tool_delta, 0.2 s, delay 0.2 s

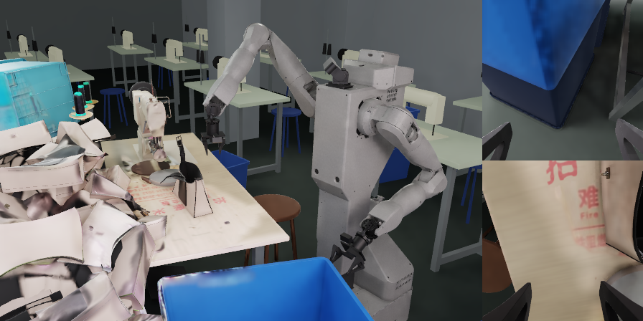R -129 683 1980, 0 100 1, -97 0 -24, 57. L 391 1012 1536, -67 54 -51, -61 0 79, 89. Base. Head -46 48. Camera 879, 0 34 94, 100 0 0

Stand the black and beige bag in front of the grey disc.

R500500500500500500501 L500500500500500500500 B519506522
